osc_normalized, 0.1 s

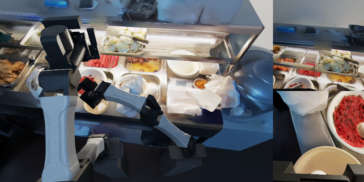R 271 302 53, 25 54 -80, 85 -52 -9, 33. L 286 225 472, 98 0 -21, 0 -100 2, 74. Camera -164 47 842, 55 -1 -83, -4 -100 -2

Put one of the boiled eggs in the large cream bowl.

[-0.017, 0.014, 0.046, 0.023, -0.007, 0.007, 0.24, 0.000, 0.000, 0.000, 0.000, 0.000, 0.000, -1.00]
